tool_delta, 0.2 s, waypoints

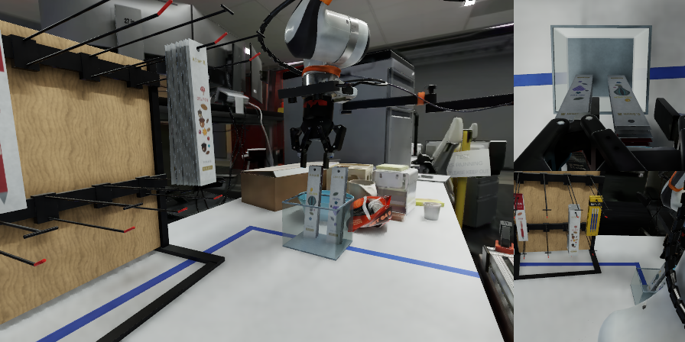R 141 75 642, -10 98 -17, -80 2 60, 53. Camera 267, 0 13 99, 100 2 0

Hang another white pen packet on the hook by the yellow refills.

R494505507498499499501
